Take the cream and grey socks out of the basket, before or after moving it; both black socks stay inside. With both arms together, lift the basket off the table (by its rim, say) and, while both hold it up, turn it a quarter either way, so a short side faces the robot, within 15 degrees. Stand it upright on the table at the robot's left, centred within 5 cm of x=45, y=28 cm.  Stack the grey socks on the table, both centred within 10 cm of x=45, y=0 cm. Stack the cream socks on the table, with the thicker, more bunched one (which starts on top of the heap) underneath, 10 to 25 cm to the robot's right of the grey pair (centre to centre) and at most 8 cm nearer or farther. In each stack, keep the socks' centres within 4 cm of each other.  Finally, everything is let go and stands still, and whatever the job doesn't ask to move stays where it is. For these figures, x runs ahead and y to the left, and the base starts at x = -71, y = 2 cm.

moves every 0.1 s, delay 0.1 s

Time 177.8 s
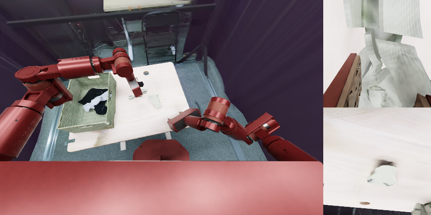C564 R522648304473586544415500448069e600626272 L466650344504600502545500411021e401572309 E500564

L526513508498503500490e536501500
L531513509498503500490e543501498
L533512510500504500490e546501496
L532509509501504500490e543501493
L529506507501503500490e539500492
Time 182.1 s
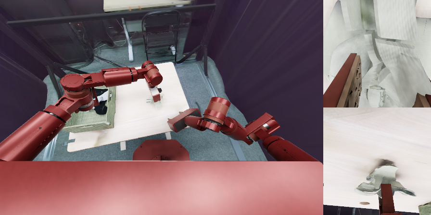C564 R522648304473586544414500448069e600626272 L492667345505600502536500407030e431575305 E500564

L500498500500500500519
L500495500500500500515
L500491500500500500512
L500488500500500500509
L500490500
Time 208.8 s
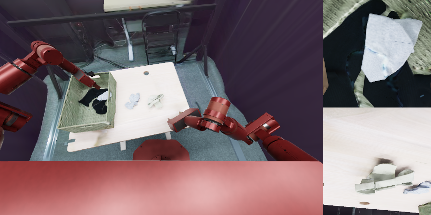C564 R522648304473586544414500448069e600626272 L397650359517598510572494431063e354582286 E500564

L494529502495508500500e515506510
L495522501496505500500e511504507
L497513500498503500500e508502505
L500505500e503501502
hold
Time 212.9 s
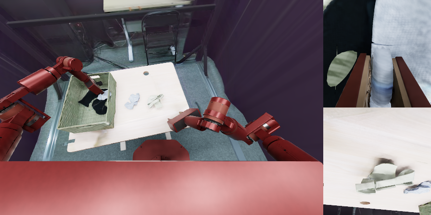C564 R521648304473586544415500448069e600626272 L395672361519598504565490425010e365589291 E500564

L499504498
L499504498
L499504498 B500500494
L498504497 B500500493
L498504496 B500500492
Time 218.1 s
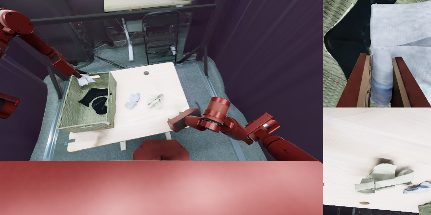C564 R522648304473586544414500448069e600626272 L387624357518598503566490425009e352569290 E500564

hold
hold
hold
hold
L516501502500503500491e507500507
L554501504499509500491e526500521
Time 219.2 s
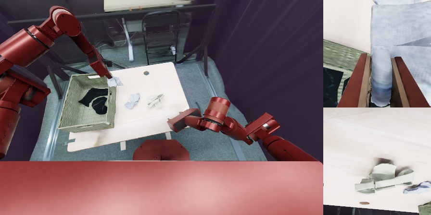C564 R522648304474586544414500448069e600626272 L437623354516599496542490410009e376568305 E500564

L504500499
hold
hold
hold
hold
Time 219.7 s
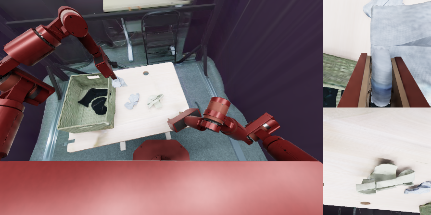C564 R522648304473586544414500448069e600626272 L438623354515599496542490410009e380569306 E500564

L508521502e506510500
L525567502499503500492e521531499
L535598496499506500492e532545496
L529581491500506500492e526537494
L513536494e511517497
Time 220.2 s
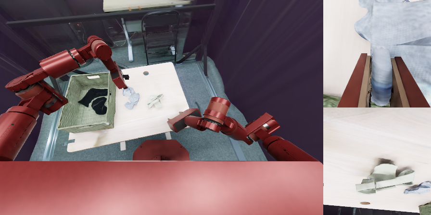C564 R522648304473586544414500448069e600626272 L449655352514599495536490407009e387579305 E500564

L503506498
hold
hold
hold
hold
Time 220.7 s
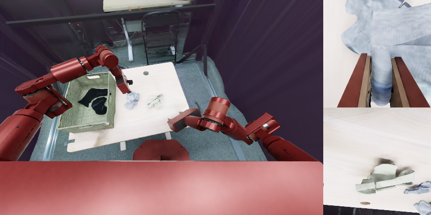C564 R522648304473586544414500448069e600626272 L449657352515599495536490407009e390582304 E500564

hold
L500506501
L500511501
L500511500
L500509500
L500508500
L500508500
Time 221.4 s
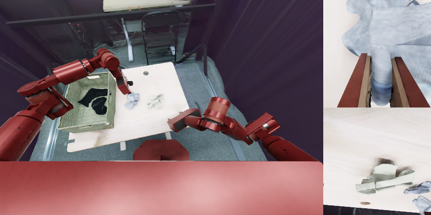C564 R522648304473586544414500448069e600626272 L449660353515599495536490407009e390584304 E500564

L500507500
L500506500
L500506500
L500506500
L500505500
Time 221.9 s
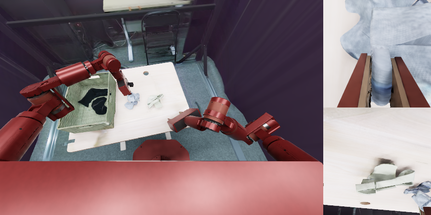C564 R522648304473586544414500448069e600626272 L449664353515599495536490407009e391585304 E500564

L501504500
L500505500
L500504500
L500504500
L500504500
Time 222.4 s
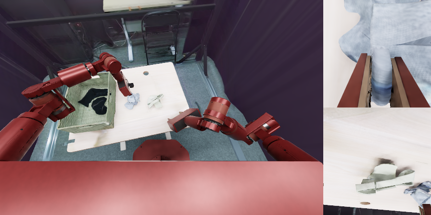C564 R522648304473586544414500448069e600626272 L449666353515599495536490407009e392586303 E500564

L500503500
L500503500
L500504500
L501503500
L501503500
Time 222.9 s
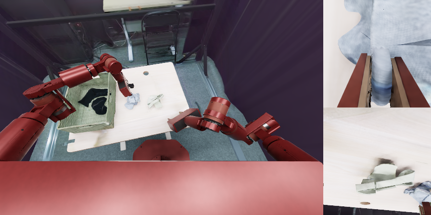C564 R522648304473586544414500448069e600626272 L449667353515599495536490407009e392587303 E500564

L500503500
L500503499
L500503499
L500503500
hold
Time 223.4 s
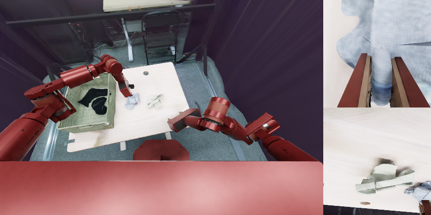C564 R522648304473586544414500448069e600626272 L449669353515599495536490407009e393587303 E500564

hold
hold
hold
L500500500500500500517
L500499500500500500517
L500494500500500500509
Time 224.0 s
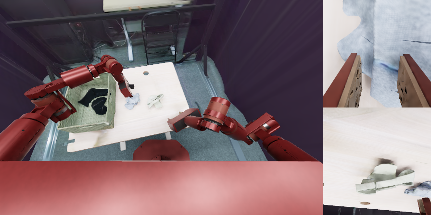C564 R522648304473586544414500448069e600626272 L449669354515599495536490407026e392587303 E500564

L500489500
L500487500500500500523
L500487500500499500522
L500487500500499500504
L500486500
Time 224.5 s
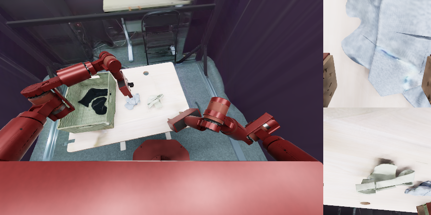C564 R522648304473586544414500448069e600626272 L449663353514599495536490407052e391585304 E500564

L500486500
L499490500
L499490501500500500511
L500487501499500500511
L500486501
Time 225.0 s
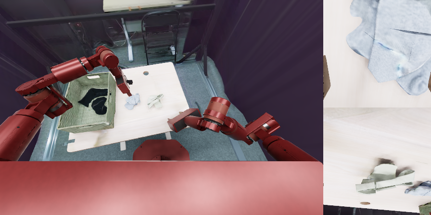C564 R522648304473586544414500448069e600626272 L449657353514599495536490407061e390582305 E500564

L499486502
L499486502
L500487501
L500487501
L499489501
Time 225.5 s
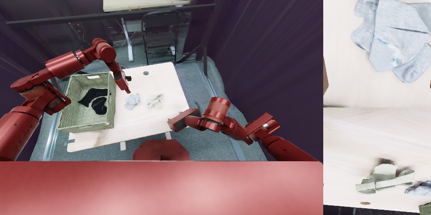C564 R522648304473586544414500448069e600626272 L449648354514599495536490407063e390578306 E500564

L500495501
hold
hold
hold
hold
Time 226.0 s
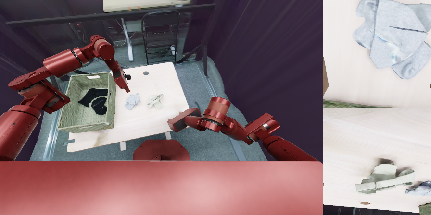C564 R522648304473586544414500448069e600626272 L449647354514599495536490407063e389577306 E500564

hold
hold
hold
hold
hold
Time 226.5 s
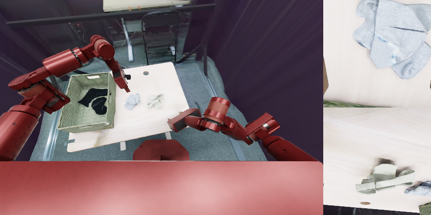C564 R522648304473586544414500448069e600626272 L449647354514599495536490407063e389577306 E500564

hold
hold
hold
hold
hold
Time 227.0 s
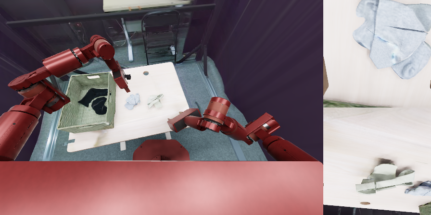C564 R522648304473586544414500448069e600626272 L449647354514599495536490407063e389577306 E500564

done
